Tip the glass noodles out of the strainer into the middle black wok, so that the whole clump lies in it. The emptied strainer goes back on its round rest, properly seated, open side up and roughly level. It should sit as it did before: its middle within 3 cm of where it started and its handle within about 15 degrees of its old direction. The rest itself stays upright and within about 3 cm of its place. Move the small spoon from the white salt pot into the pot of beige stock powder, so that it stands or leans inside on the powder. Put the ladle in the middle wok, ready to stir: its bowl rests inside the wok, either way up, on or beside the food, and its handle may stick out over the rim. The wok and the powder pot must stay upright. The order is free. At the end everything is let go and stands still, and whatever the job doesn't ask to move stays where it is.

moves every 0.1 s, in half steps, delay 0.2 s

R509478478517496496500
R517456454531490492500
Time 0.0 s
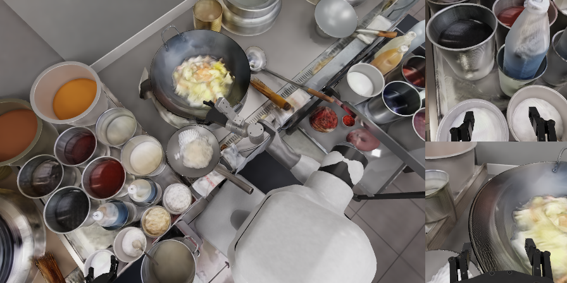C574 R488711345417527549551500586072e610701265 L407713201462558572588499548073e508690134

R520450438535486491500
R522450439536488489500
R522454439535488491494
R522458439534486492494
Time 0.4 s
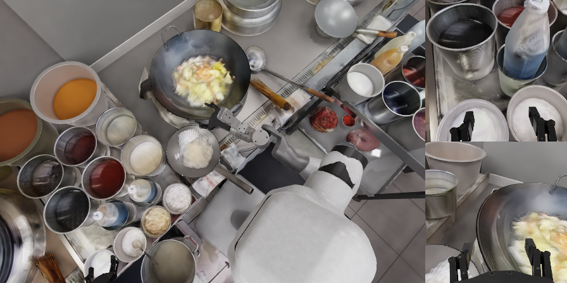C574 R491702337415520549545478586072e618697265 L407713201462558572588499548073e508690134

R526472443532482491494
R528480444532480491500
R532496448531480492500
R535506448528478493500
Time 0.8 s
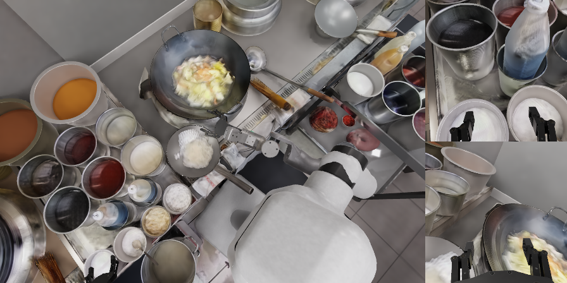C574 R496693325411513544534453582066e630688267 L407713201462558572588499548073e508690134

R539524452525474493500
R541532456524472494500
R544550462522472493500
R544554462521472492500
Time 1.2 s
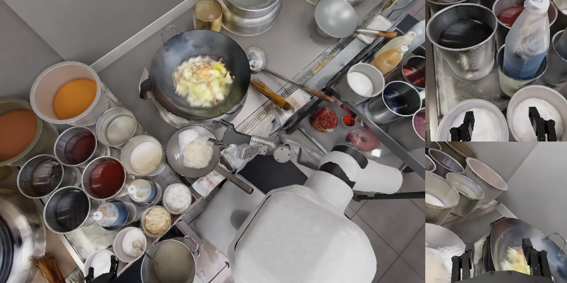C574 R503693314405507529518436575065e641676270 L407713201462558572588499548073e508690134

R530542478514482493500
R530540478512482495495
R538546469517474496495
R530540478512480495500
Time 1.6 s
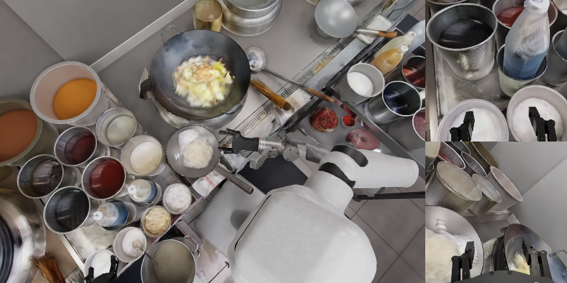C574 R510701307401507513503426567064e646668274 L407713201462558572588499548073e508690134

R528540480512480495500
R536544468517474496500
R530538481511482496500
R530536481511482496500
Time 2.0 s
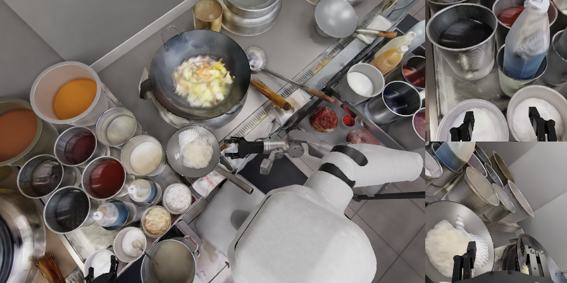C574 R516709301400509496491419558061e647665279 L407713201462558572588499548073e508690134

R535544469517474496500
R527536481514480496500
R524532481513482498495
R527534476513478498495
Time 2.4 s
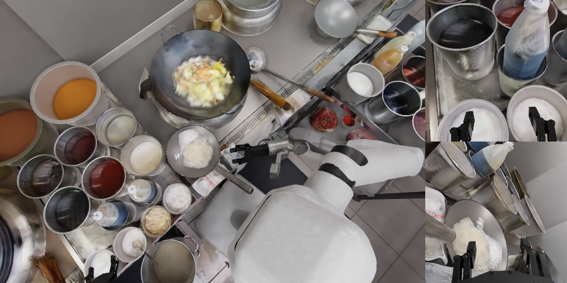C574 R522717295403512481480414547061e647664282 L407713201462558572588499548073e508690134

R527534478511480496500
R514518491507490498500
R511514491506492500500
R513516488507490498500
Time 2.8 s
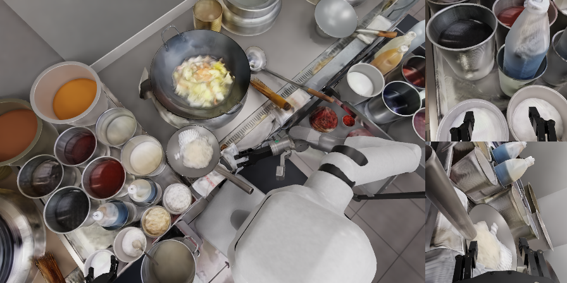C574 R527723291406516469473411537056e646664285 L407713201462558572588499548073e508690134

R514518491507490498500
R511514491506492500500
R509512492504494498500
R508510491503494500500
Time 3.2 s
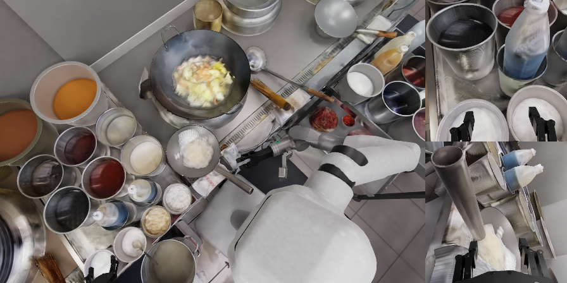C574 R530726289408518464470410530056e646664286 L407713201462558572588499548073e508690134

R509510492503494500500
R508512494504494498500e498494520
R507508495504494498500e497492521
R503506497
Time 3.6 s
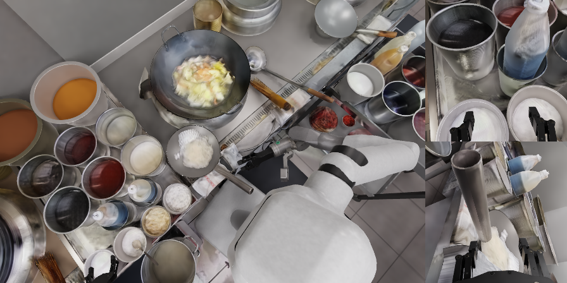C574 R532728287410520461469409527056e646664286 L407713201462558572588499548073e508690134

hold
hold
hold
hold
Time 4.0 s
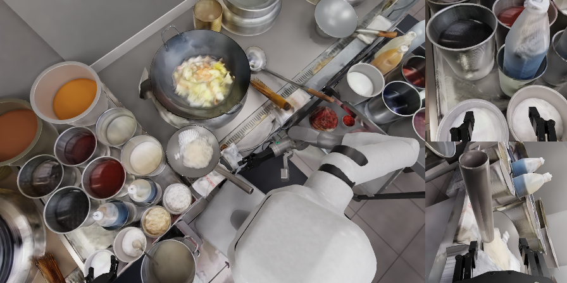C574 R532729286411521459468409525056e646664289 L407713201462558572588499548073e508690134

R485516484
R470532468500498500500
R457528467499498502495
R452520473499500502495
R452514479500502503494
R456512480
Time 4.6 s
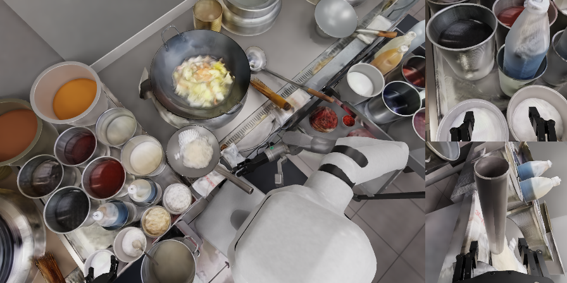C574 R526735281412521458467409524053e642670287 L407713201462558572588499548073e508690134

R468508488
R478502491
R490502496500500500460
R496500499500500500460
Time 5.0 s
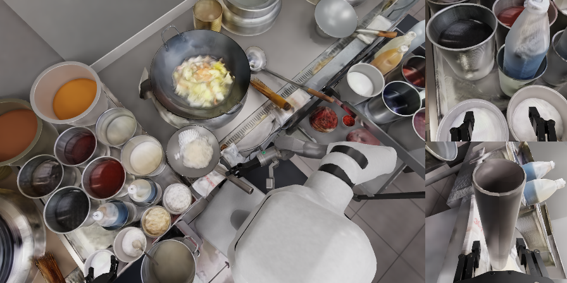C574 R519737277411520458468409524049e639676285 L407713201462558572588499548073e508690134

R499500502500500500466
R499498502500500500472
R499498502500500500472
R499500502500500500472
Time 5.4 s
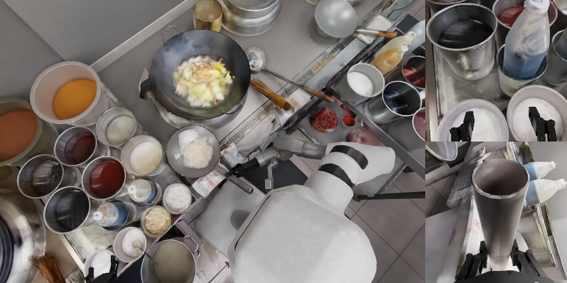C574 R518737277412520458467409524030e639677285 L407713201462558572588499548073e508690134

R500482500503500505490
R501464498508500509490
R504444495508496512490
R507436495505494512470
R515432495501492508469
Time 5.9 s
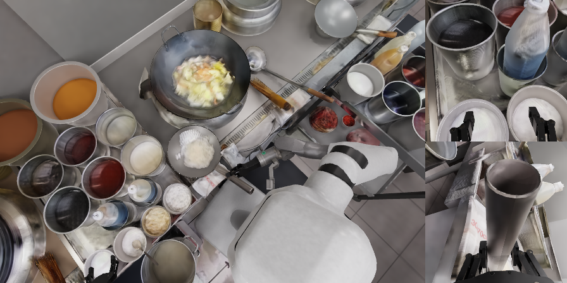C574 R519734277411520458469407521032e640675285 L407713201462558572588499548073e508690134

R521430494500490506468
R527428497500488503468
R528428498497490500490
R518422500498492499490
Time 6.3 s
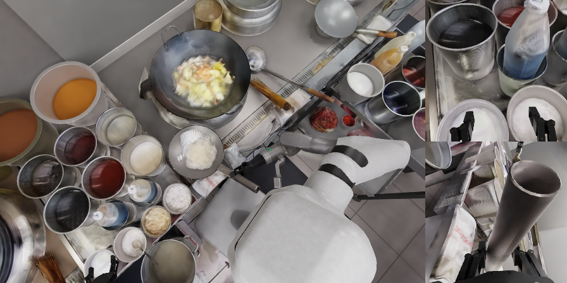C574 R523722276414518453471406517033e644667288 L407713201462558572588499548073e508690134

R507418501498494499490
R496410502497496500490
R490408502496498499490
R492442501
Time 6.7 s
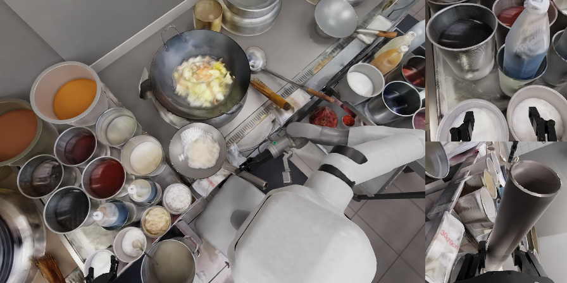C574 R526708277416519449468407518033e648655293 L407713201462558572588499548073e508690134

R497478497
R500492497
R497490497
R497490497
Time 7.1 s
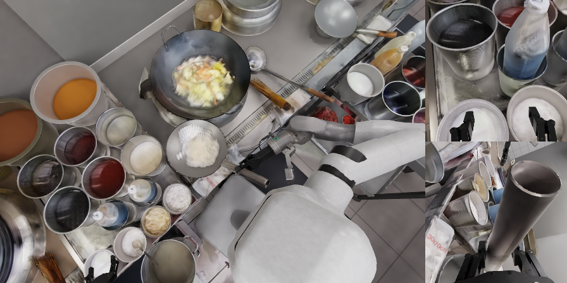C574 R526700277417520448467408519033e649650294 L407713201462558572588499548073e508690134

R497490497
R498490499
R498494499
R498496499
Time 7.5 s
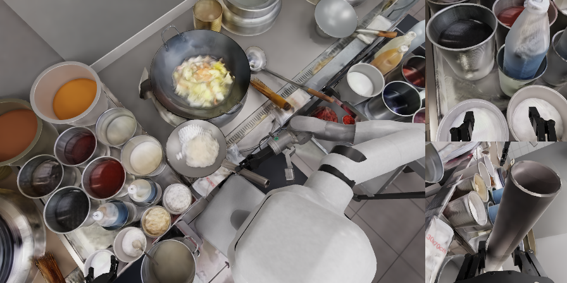C574 R526699277417519448467407519033e649650294 L407713201462558572588499548073e508690134

hold
hold
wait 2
R482470527500506500490
R464442551500510497490
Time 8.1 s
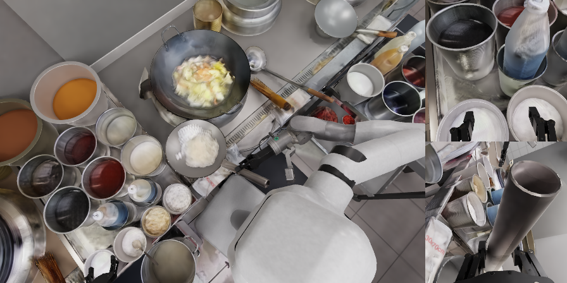C574 R525699277417519448468407519033e649649295 L407713201462558572588499548073e508690134

R460434561503510497490
R464438559503508497490e493496517
R471444563498512493490e498502506
R477444568495518493490
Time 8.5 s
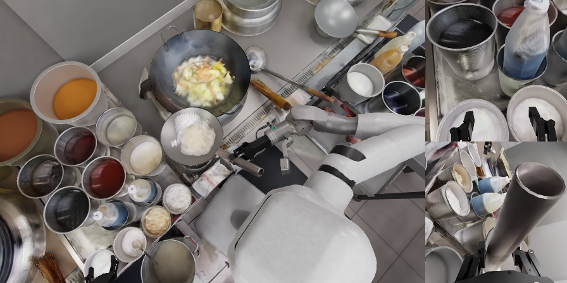C574 R518687287413519454468408524034e648647298 L407713201462558572588499548073e508690134

R490456569492520491490
R500468567491520486490
R502482549494516489490
R503480548492516488490e503518481
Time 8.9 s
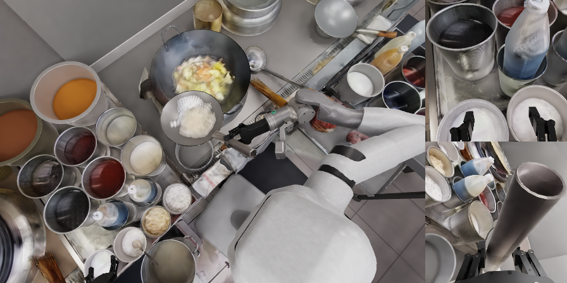C574 R514677299409521463466412533034e648646298 L407713201462558572588499548073e508690134

R505474558486520485490e502524483
R501472554492518493490
R496474553492518491490
R492472560483524485490
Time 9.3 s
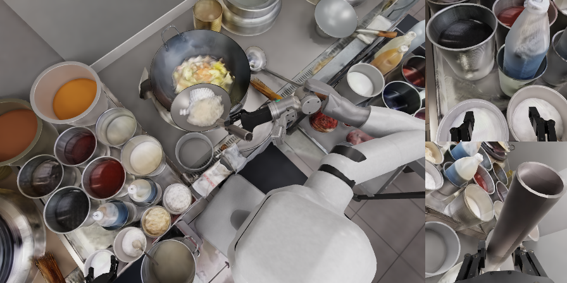C574 R515672311407528475463420547034e649648295 L407713201462558572588499548073e508690134

R481468558483526485490
R473470548482524487490
R460470534482524490490e476500548
R449472530481524491490e470496559
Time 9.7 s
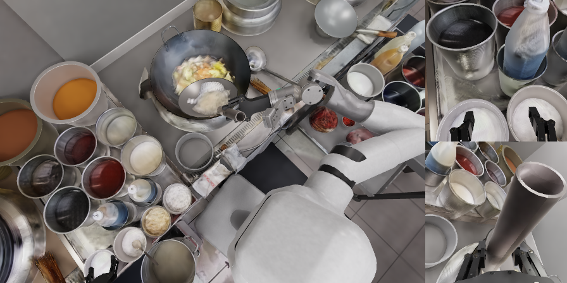C574 R512667323407534488466431565034e647647299 L407713201462558572588499548073e508690134

R443470522480524493490
R443474522480524493490
R446472525480520493490
R451474531480518493490
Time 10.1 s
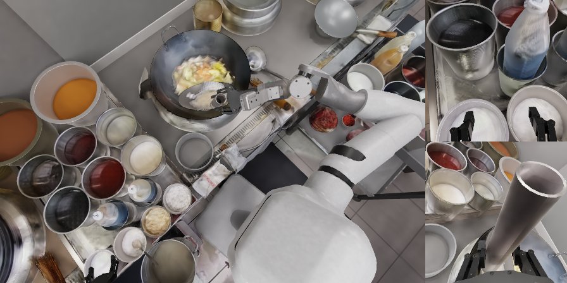C574 R502663329408540500477447582034e641645311 L407713201462558572588499548073e508690134

R456472544480516493490
R462472549478514494490
R471470560480510496490
R477468565479506497490
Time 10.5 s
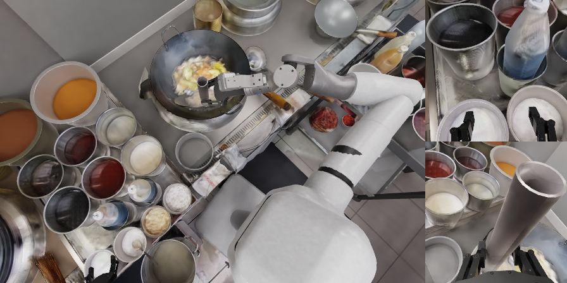C574 R493659335412546504486465593034e632638323 L407713201462558572588499548073e508690134

R485468572476504497490
R489470573474502499490
R491470577474502499490
R491470577474502499490
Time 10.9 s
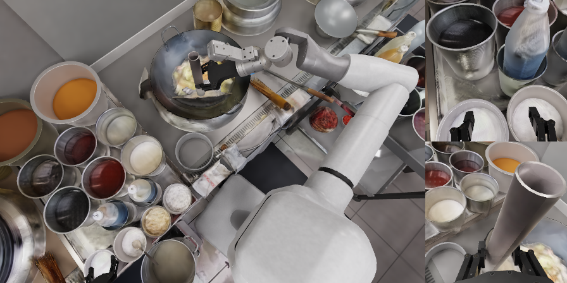C574 R489655346413550498489484598034e624632329 L407713201462558572588499548073e508690134

R491472577474502499490
R492476576473500497490
R492478573474500496490
R493478571474502496490
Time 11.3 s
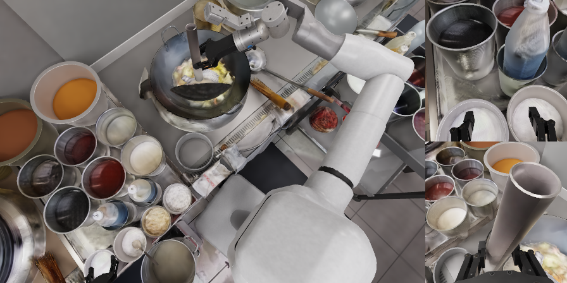C574 R488650360414550488489504599033e617626333 L407713201462558572588499548073e508690134

R498482533483502498490
R500484497492502501490
R502482467
R504476459500498503471
